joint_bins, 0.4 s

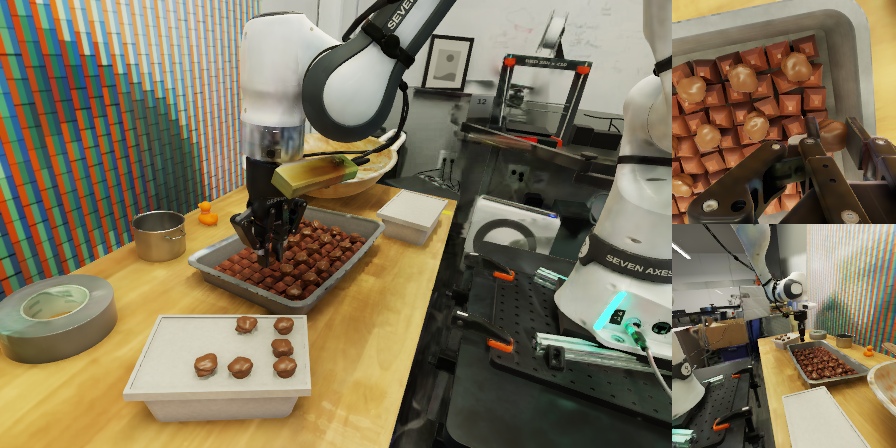R joints 11 22 13 -125 -8 146 44, 512 232 90, 0 1 -100, 24 97 0, 21. Camera 213 680 414, 35 -83 -43, -90 -43 9

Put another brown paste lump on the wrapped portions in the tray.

130 141 123 132 125 139 128 64
